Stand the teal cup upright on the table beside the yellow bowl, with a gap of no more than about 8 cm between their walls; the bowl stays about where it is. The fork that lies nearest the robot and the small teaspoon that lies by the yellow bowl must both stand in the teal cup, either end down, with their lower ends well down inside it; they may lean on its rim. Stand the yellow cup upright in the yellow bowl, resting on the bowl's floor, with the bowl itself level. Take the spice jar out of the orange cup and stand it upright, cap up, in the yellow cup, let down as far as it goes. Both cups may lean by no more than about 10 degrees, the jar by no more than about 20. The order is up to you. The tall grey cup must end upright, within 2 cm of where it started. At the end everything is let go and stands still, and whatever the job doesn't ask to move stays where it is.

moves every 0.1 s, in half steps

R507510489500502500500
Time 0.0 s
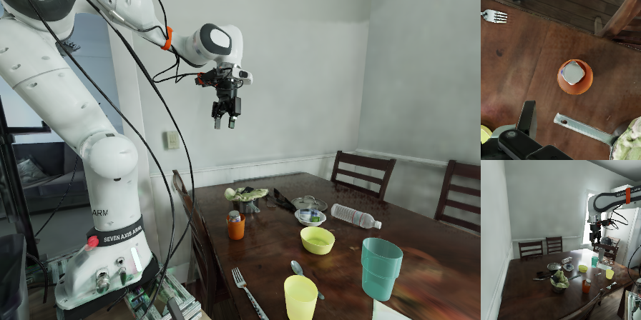C512 R481515426489598484436506576089e397442360

R516522477500506498500
R529540460502510496460
R542552444502514494460
R545558436502516494460
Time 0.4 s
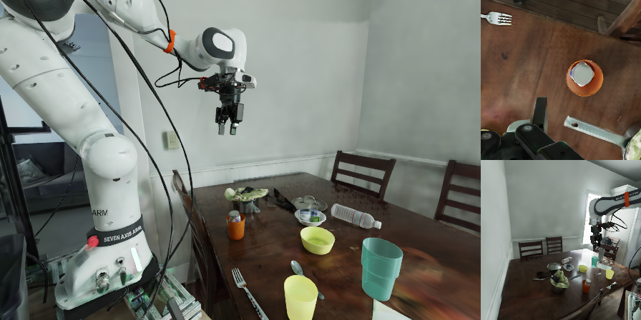C512 R485520421489598484439506579070e397442360

R545560432502516494462
R545560432501516492472
R545560432501514492482
R534546449501510492493
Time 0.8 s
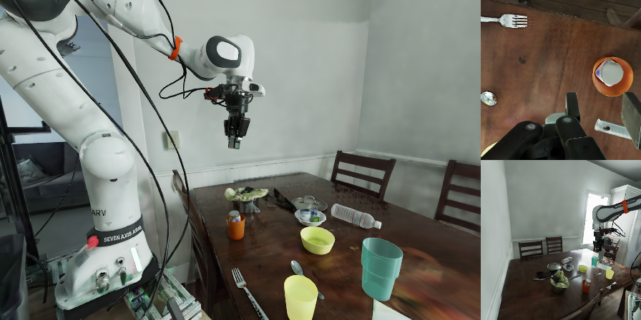C512 R491529412489598486447506584036e397442360

R534546449502510494500
R538550447501512492500
R545556438501514492500
R536546447502512494500
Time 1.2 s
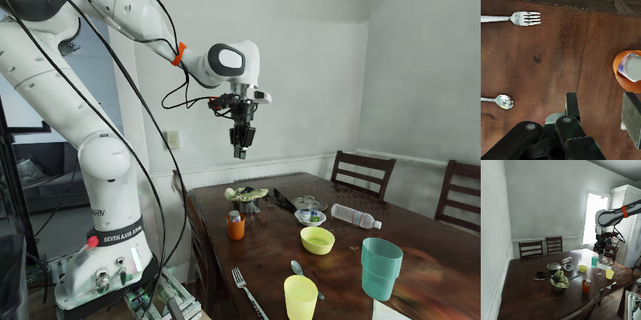C512 R496536405491599487453507588036e398442360

R538550447500512494500
R540552447500512494500
R545558440500512494500
R536548449500510494500
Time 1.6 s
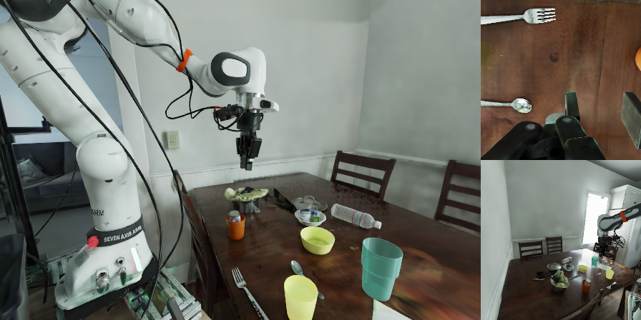C512 R501544397492599488459507591036e400442361

R538550447500510494500
R540552445500512494500
R545560438500514494500
R536548449500510494500
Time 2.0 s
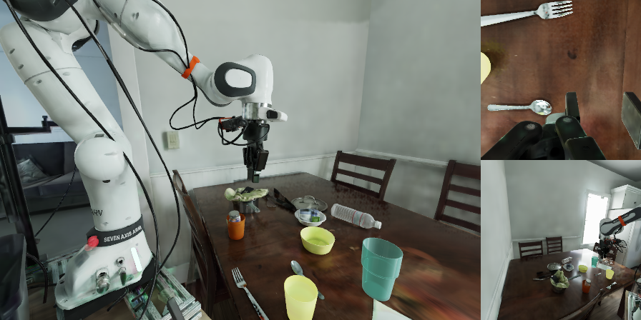C512 R507551390494599489465508593036e404441363

R538552447500510494500
R540554447498510494500
R543560438498512494500
R536550449498510496500
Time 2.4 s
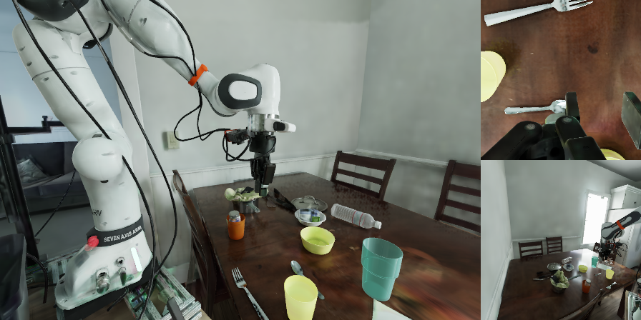C512 R512559383495599490472508595036e410441366

R536552447498512496500
R540556445498512494500
R545562438500514494500
R536550449498510496500
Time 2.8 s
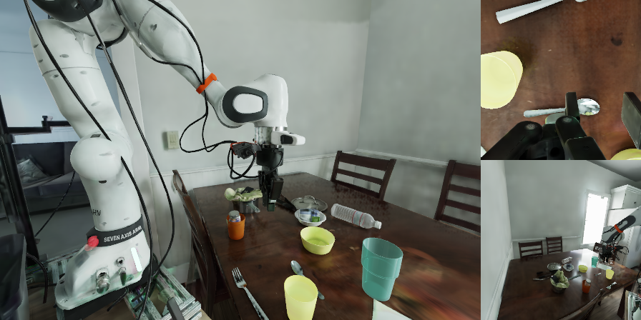C512 R516567375497599490478509597036e417441368

R536554449498510496500
R540558449500510496500
R546564444500514494500
R540552453500512496500
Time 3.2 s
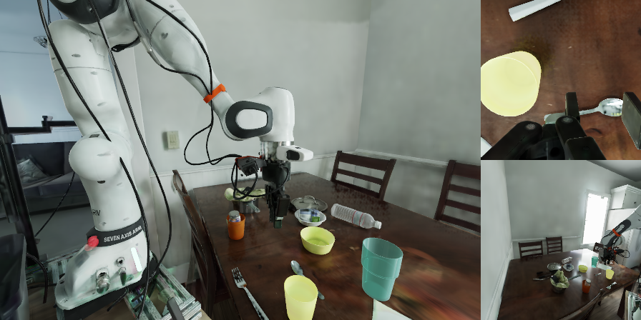C512 R520576368498599489485511598036e425442371

R539552457500510496500
R539548463500510496500
R537544465500508496500
R533540467500508498500
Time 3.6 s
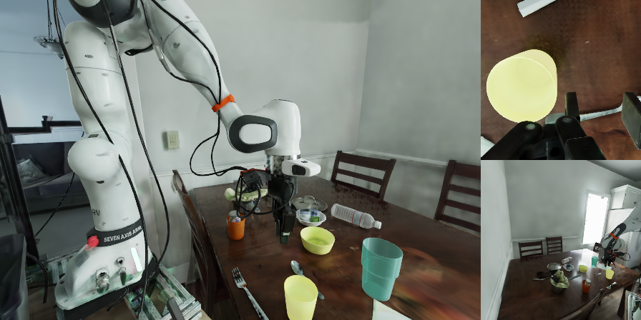C512 R524583363499599489490511599036e433444373

R530534471500506498500
R526526476
R522522480502504498500
R521518484
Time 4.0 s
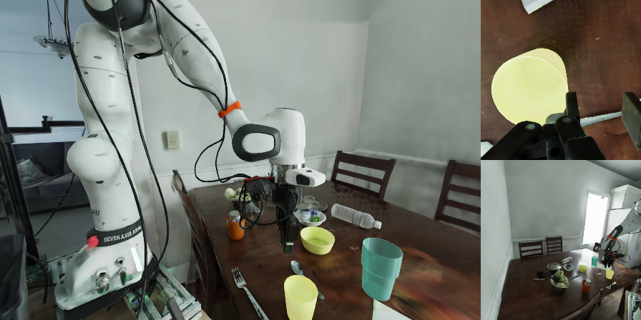C512 R526588361499599488493511599036e438445375

R519516484
R517516487500502498500
R517518487
R517516489500502498500
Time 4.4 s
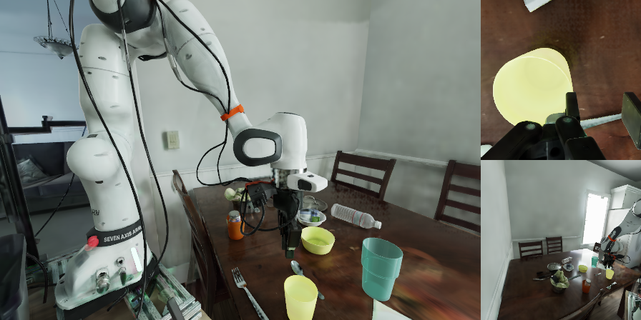C512 R527590360499599488494512599036e441446376

R515512489
R513506491
R513502493
R511498493
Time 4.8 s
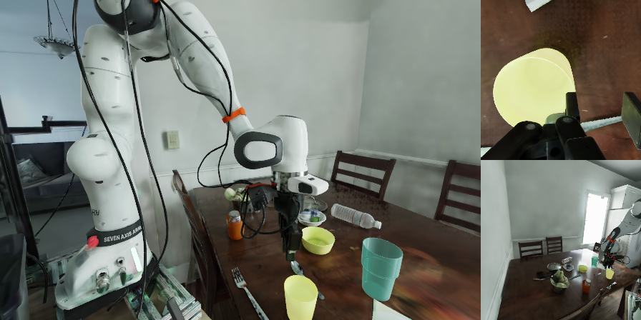C512 R527591359499599488495512599036e442447377

R512498495
R512498495
R510498495
R508500495
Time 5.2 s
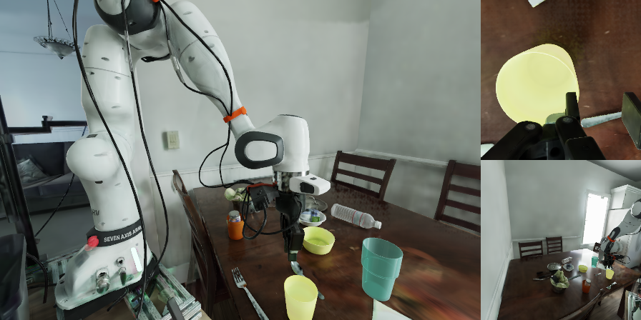C512 R528591359500599488495512599036e443447377

R504502500
hold
hold
hold
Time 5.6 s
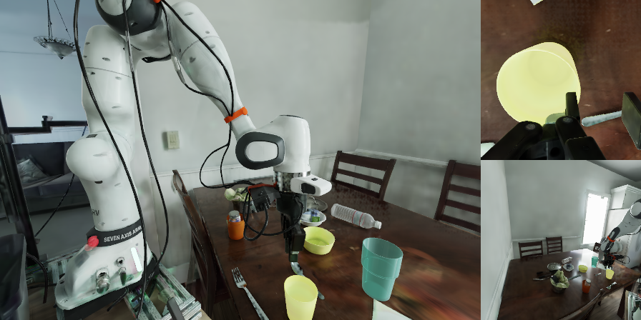C512 R529591358500599488495512599036e443447377

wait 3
R503508494
R509518487
R514536479
R522552472
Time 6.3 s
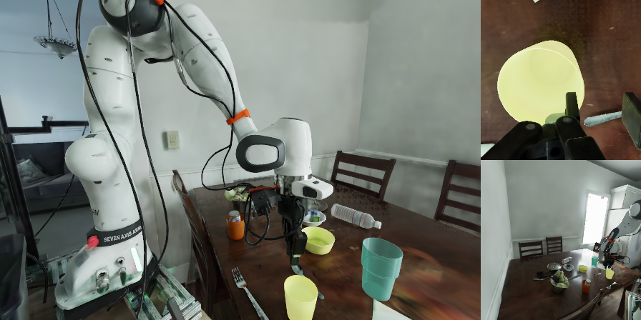C512 R530594357500599489495511599036e446449377

R520564478
R519572484
R513564493
R510554497
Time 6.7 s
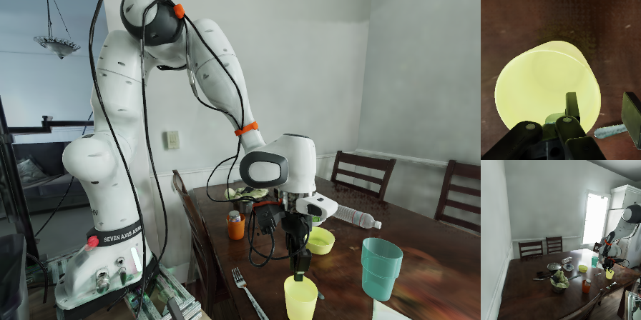C512 R531603355500599489496511599036e454453379

R508542497
R506532498
R506518498
R504510498
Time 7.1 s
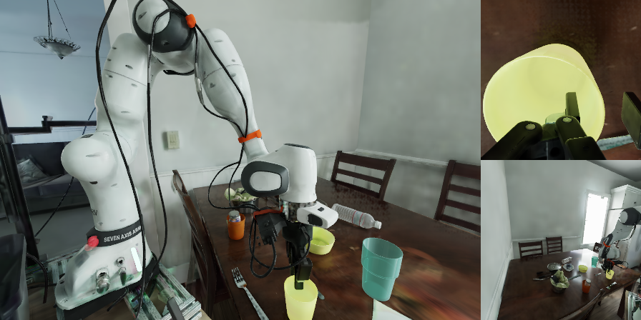C512 R532608355500599489495511599036e458456380

R504502500500500498464
R502500500500500498464
R502498500500500498468
R500498500500500500479
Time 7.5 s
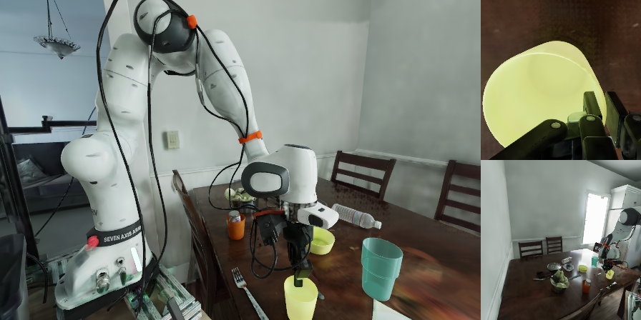C512 R532608354500599488496512599008e459457380

R498500500500500500489
hold
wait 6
R496482502
R494464502500504500497
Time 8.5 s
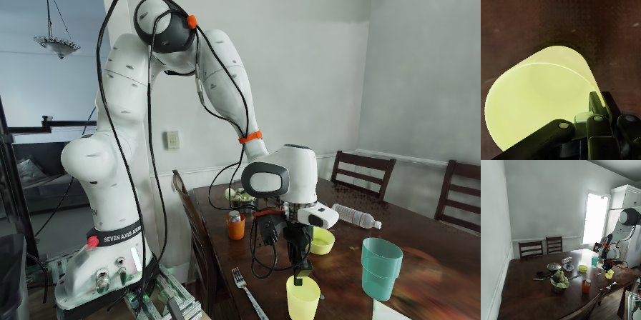C512 R532608354501599488496512599004e458456380

R501442514500510500497
R506420526500516500497
R514416551500522502497
R526422568500526504497
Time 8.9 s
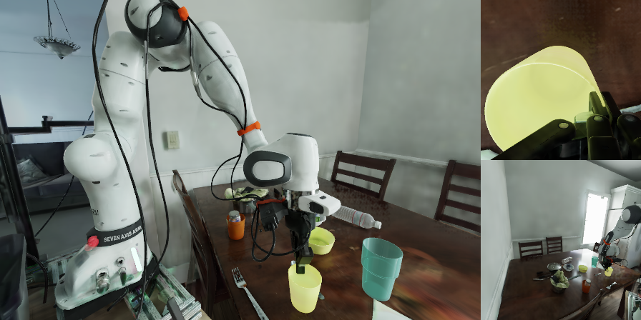C512 R535600358501599490502510599004e454453380

R534430575500528504497
R524452552498520504497
R528462550496520504497
R530468552494524504497
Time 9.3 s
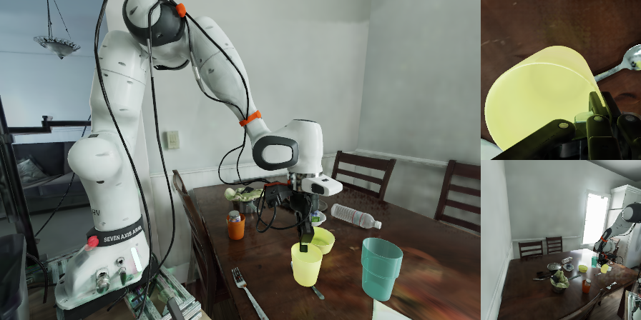C512 R540594369500600491512509599004e451452382

R539468563494526504497
R534474551494522504497
R538480553494522504497
R543486557494524504497
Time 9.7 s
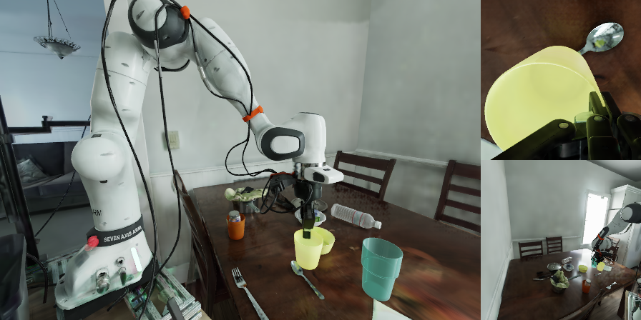C512 R545590378500600492522508597004e452453385

R548488568494528504497
R541492557494522504497
R541494563497524506497
R546494566497526506497
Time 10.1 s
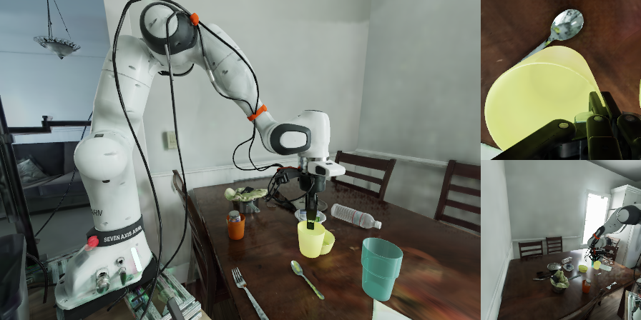C512 R551588387498600491531509595004e454455389

R550492576497530506497
R543494561494524504497
R543498565494524504497
R546500566494526504497
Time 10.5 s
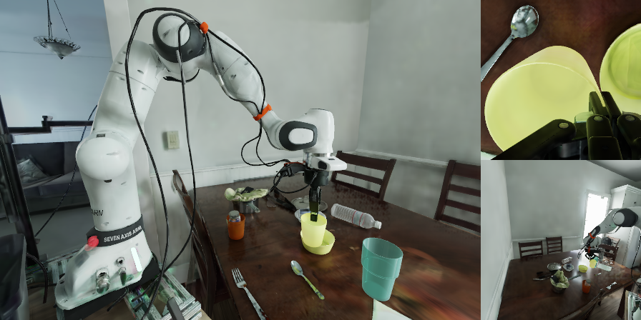C512 R557587397497600492541509591004e458459393

R552500576496528504497
R543500561496522504497
R541502559496522504497
R538504551494522504497
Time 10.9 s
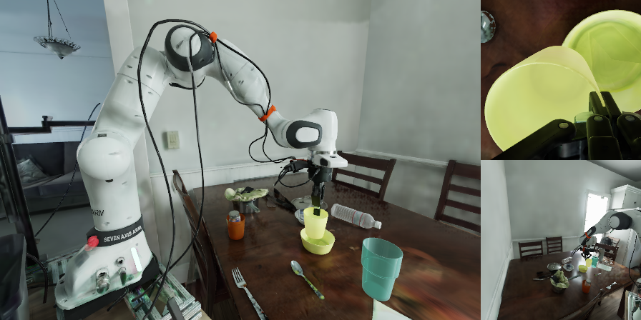C512 R563588407496600493549508587004e462464397

R536504549494522504497
R532504546494520504497
R527504540494516504497
R521502530494514504497
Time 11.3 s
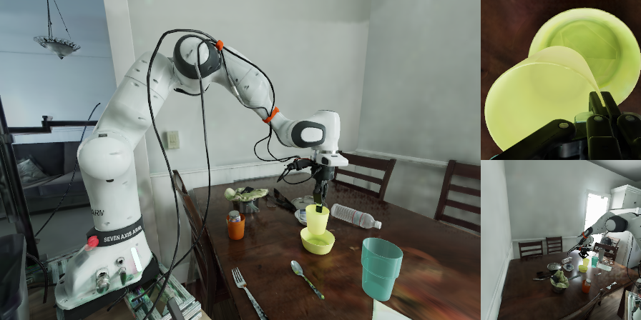C512 R567588413495600493555509583004e465468400

R516502525494512504497
R514504521496512504497
R512504519496512504497
R510504519496512504497
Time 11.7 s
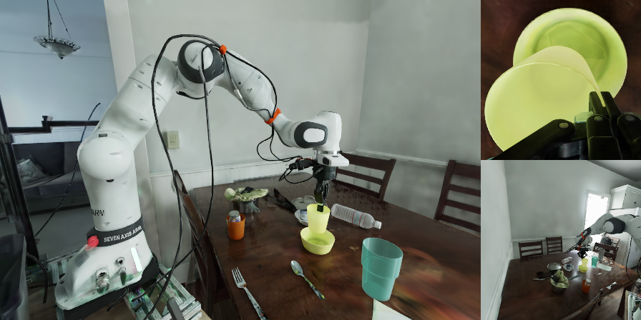C512 R569589416495600493557509581004e466470402

R510504519494512504497
R509504517494510504497
R505502514494508502497
R503500510496508502497
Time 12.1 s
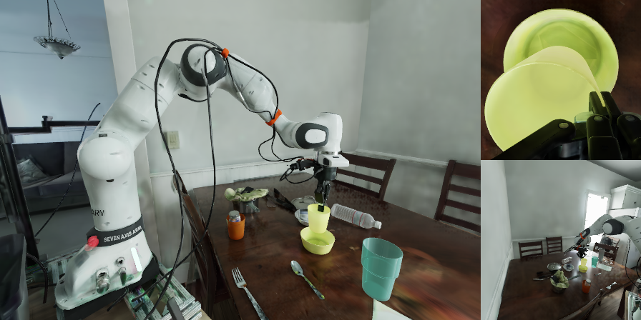C512 R570590418495600493559509580004e467472403

R500498506496506504497
R500496504496506502497
R500496504496506502497
R498496504496506504497
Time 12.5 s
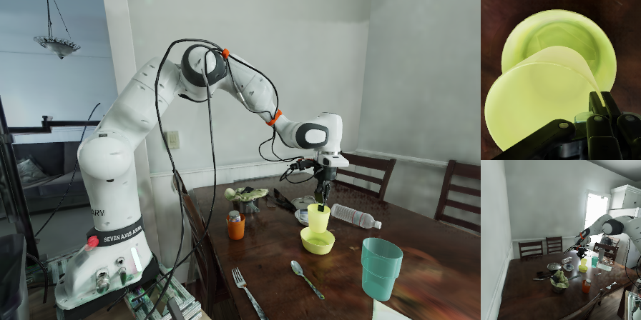C512 R570590418494600493560509580004e468472403

R498496502496504504497
hold
hold
hold
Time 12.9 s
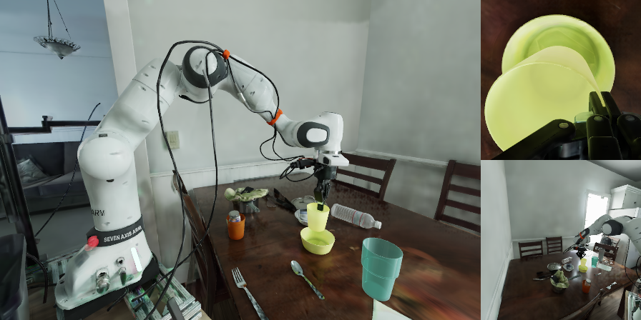C512 R570590419492599492561511579004e468473403

R502500496
R500500494
R500500496
hold
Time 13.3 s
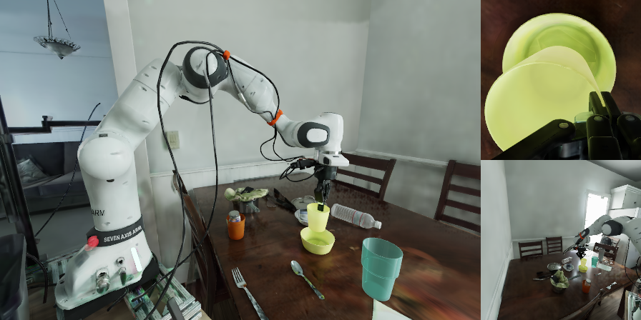C512 R570590419492599492561511578004e468474403

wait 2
R502510498
R506522496
R512546495
R520566494
R522576496
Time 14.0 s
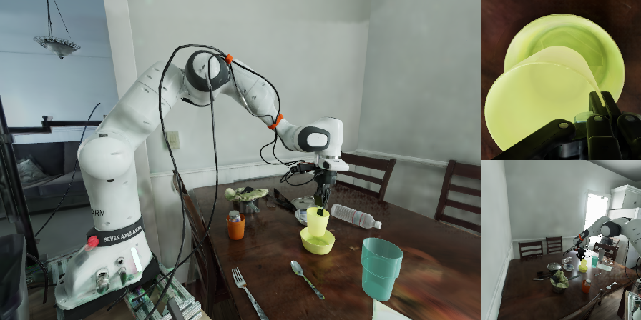C512 R570595418491599490561514578004e470476404

R524580500
R520568504504502496497
R519552508506502496497
R517536513508502495497
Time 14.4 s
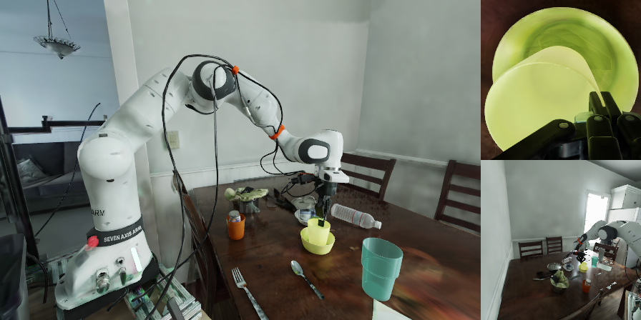C512 R571605416491599487560516578004e473482406

R517528515510502495497
R515518515510502495497
R513512513510502495497
R513508511510502495525
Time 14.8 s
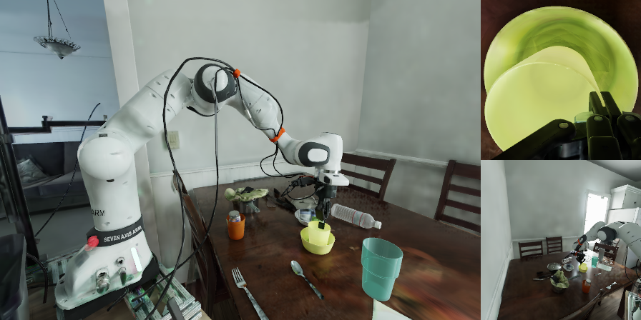C512 R571607416491599487560516578005e474483407

R511506511510502495525
R511506511510502497522
R509506511510502497512
R509504507508502497500
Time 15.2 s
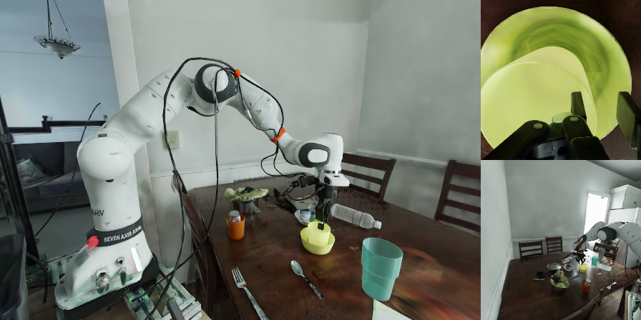C512 R572608417492599489561513578029e474483406

R506504505
R502502504
hold
hold
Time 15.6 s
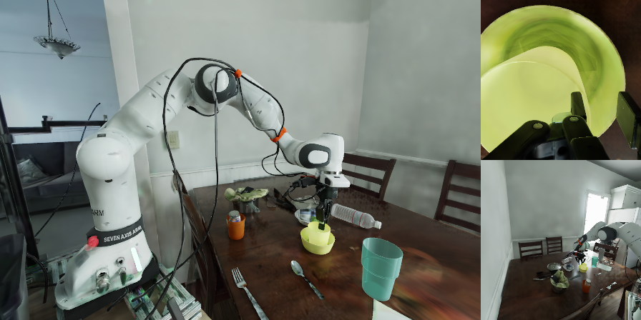C512 R573608418493599491562511578029e475484405

hold
hold
hold
R498484498
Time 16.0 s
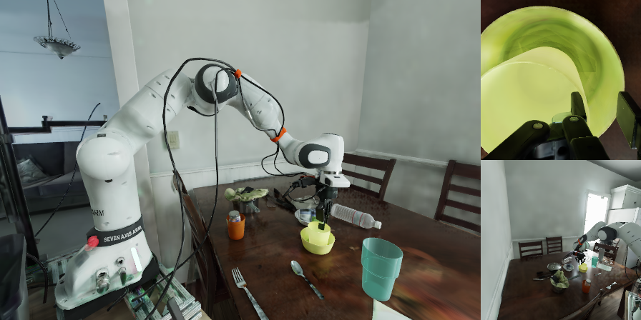C512 R573608418493599491561511578029e474483405

R498468498
R500440498500502500500
R498416496500504500500
R497406484500508500500
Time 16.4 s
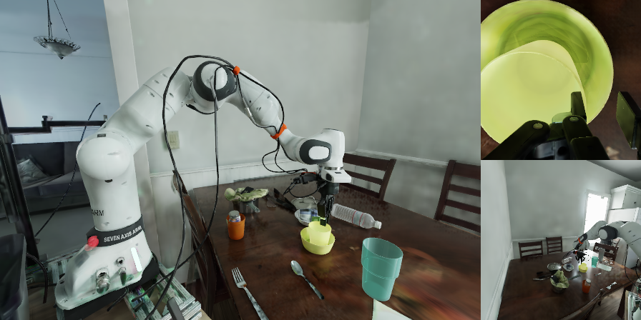C512 R575602419495600492562509578029e474481404

R494408474500510502500
R503412444500516502507
R511418419500520502507
R516430404502522502505
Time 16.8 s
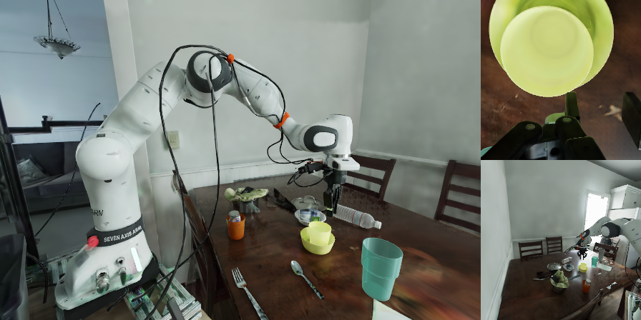C512 R579591411497600493566507575036e472477401

R520440404502522504500
R519450412502520504500
R521458420502518504500
R524462422504516502500
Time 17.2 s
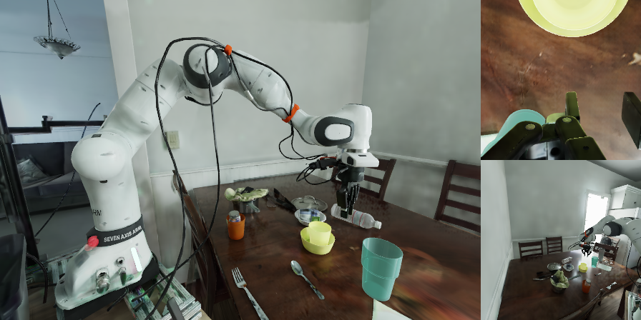C512 R584584397498600495573505568036e473475395

R526464424504514502500
R529470419502514502500
R531474417502514502500
R532480421502514502500
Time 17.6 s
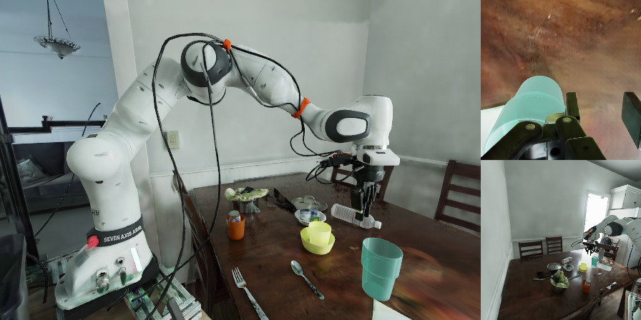C512 R589580384499600498578502562036e475475390

R523488444500510504500
R520496452500510504500
R517500462500508504500
R517502464500508504500
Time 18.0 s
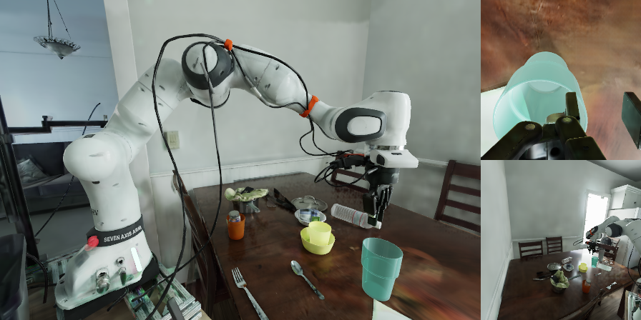C512 R593579377500600499581500559036e478478387

R513500467500506504500
R511498469498506504500
R508498477
R505500482
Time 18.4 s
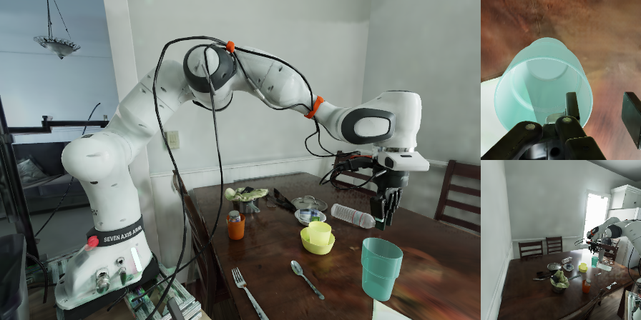C512 R595579372501600499582500557036e479480385

R503504486500504504500
R503508486
R503508484500504504500
R503506486
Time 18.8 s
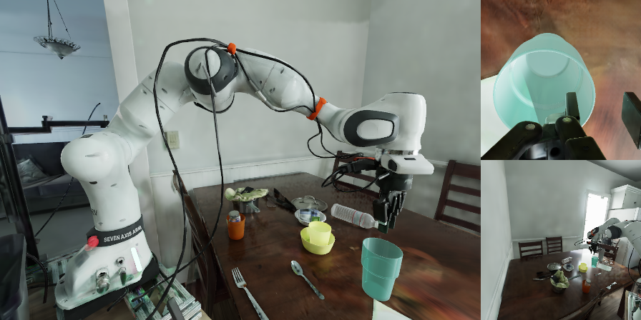C512 R596581370501600500583500556036e480481384

R501504490
R500500494
R498498498
R498496498
